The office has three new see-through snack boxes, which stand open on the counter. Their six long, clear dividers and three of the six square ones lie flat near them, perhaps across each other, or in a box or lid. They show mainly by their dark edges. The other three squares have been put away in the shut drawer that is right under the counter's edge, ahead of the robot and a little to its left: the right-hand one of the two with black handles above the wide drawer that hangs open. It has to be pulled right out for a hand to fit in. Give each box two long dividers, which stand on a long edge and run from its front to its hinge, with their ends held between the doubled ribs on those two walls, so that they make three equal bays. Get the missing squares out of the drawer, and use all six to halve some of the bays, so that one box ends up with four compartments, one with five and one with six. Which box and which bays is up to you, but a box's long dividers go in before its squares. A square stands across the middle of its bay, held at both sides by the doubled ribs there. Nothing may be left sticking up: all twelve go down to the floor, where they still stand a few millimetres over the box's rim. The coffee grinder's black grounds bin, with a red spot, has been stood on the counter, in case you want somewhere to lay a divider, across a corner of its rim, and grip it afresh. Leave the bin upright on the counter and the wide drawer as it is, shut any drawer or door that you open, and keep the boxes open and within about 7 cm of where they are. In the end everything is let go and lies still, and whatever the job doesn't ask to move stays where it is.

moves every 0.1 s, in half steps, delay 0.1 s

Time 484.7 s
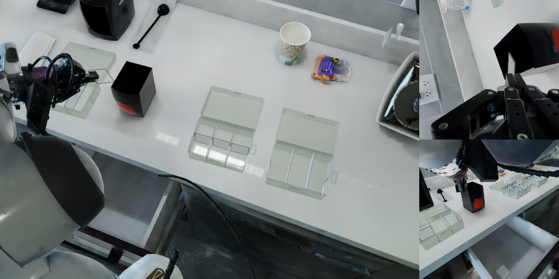C563 R432695392572550549458587473001e446600276

R504500499500502500499e500500500
R521504500500508503499e504500502
R548510503501516507499e510500505
R578516507502526514499e516500510
R609522509504536520499e525498513
R633528506507546526499e532498515
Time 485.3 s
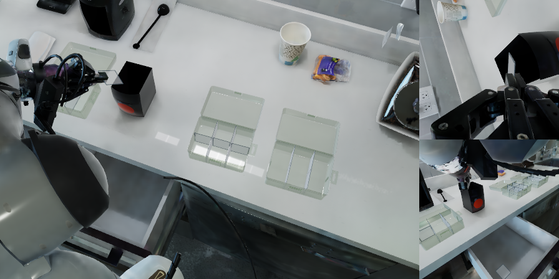C563 R441698393574554540451584476001e448600277

R652532500511556530499e539498514
R665534491513564533499e545498511
R677534480518570535499e548496509
R685532471522578537499e552496505
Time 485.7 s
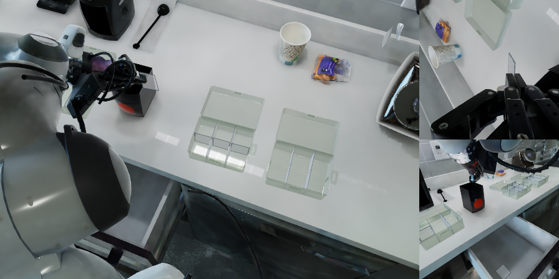C563 R468703393574565519434575497001e454601280

R691530460526582539499e555496499
R695526449529588539499e557494492
R695520438532592536499e559494485
R696514426535594533499e558494478
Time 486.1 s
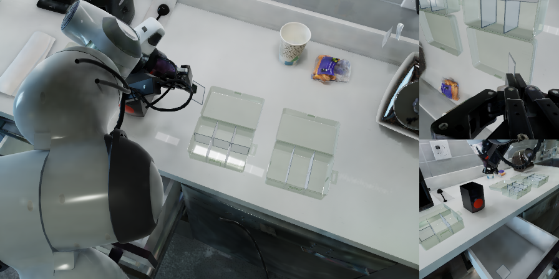C563 R501709387562578496428559536001e463601281

R691510418536596529499e556492472
R685506407539598527499e552492468
R677502401540598524499e546492465
R666498395540596518499e541492462
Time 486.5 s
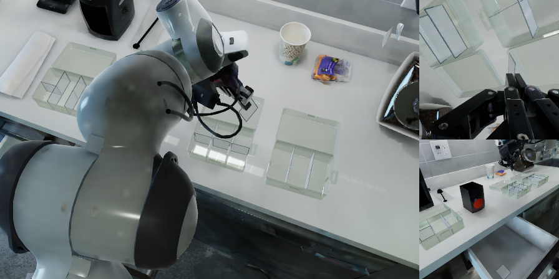C563 R534711375543589485449538577001e472600279

R656492390537594515499e535492458
R643490388537590512499e530492458
R629488389535584509499e523492459
R613486393531578508499e518492460
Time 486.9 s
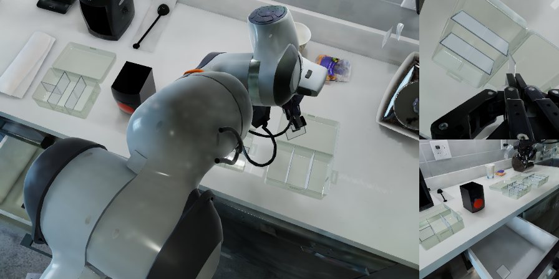C563 R562710358528595486488518598001e479600275

R595486399528572505499e512494463
R575488410525562504499e506494468
R557488423521552503499e502494472
R535490440515542502499e497494476
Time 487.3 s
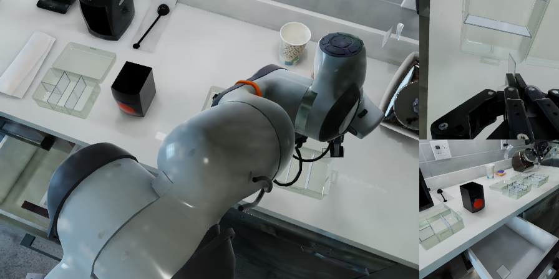C563 R581708341522597492522503598001e483600271

R513494460510530502499e493494483
R493496480504518502499e489494488
R481498493501510502499
R477498499500508500499
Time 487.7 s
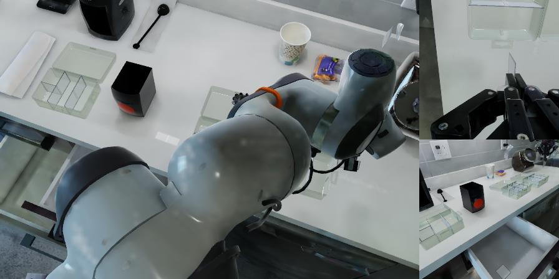C563 R584708338521598493529501596001e484600269

R477498499500506500499
R477498499
R477498499
R478498496
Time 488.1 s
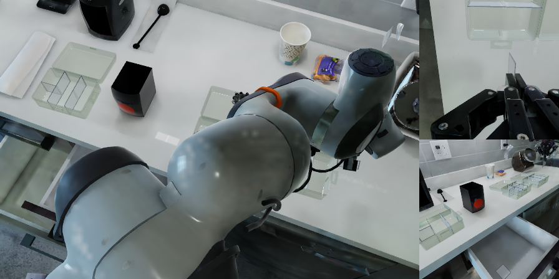C563 R584707339521598493531500595001e483600269

R481500493
R485502489
R491502489
R496500493
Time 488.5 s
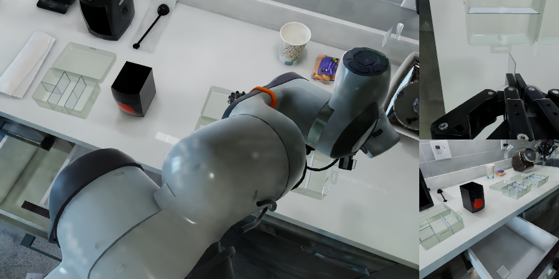C563 R581707338520598493532500595001e482599269

R499500496
hold
R496512501500500503499
R489522502500500506499
R484530506501500507499
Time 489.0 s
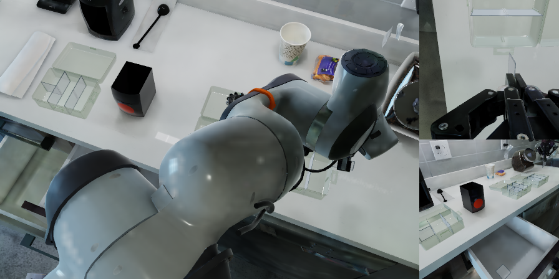C563 R580708337520598493532501595001e482599268

R480534510502500509499
R483532515504500507499
R488530516504500507499
R493526517505500506499
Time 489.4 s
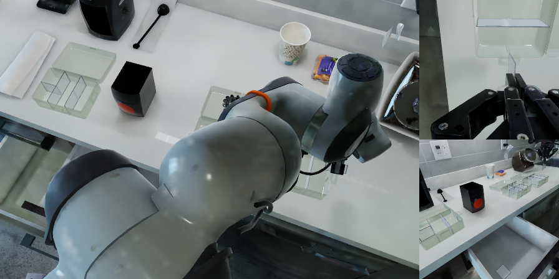C563 R577711337517598492532502595001e482599268

R497526518505500506499
R500524518505500503499
R502522520505498503499
R503520519505498503499
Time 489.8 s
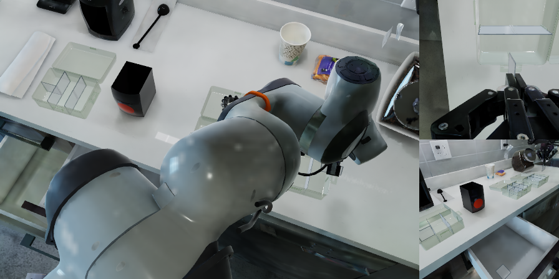C563 R575713337515599492532503595001e482599269

R504520520505498503499
R507518520505498503499
R509516519507498502499
R509514519507498502499
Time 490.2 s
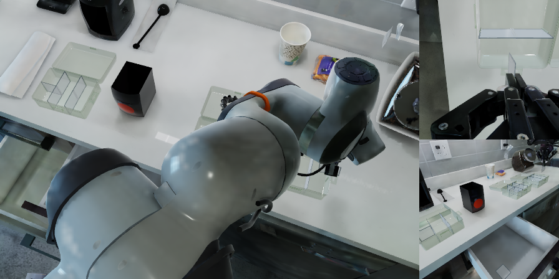C563 R574714337514599492533503594001e482599269

R510512518506498500499
R510512518506498500499
R510512515
R508508512
